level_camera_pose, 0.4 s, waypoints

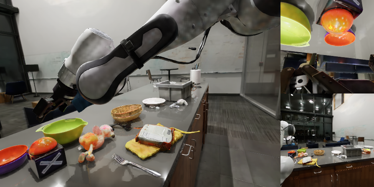R -330 160 472, -67 72 19, -26 2 -97, 85. Camera 377, -1 21 98, 100 6 0
R418540368433572519474502403085

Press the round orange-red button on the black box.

R418536367432571518474499404085
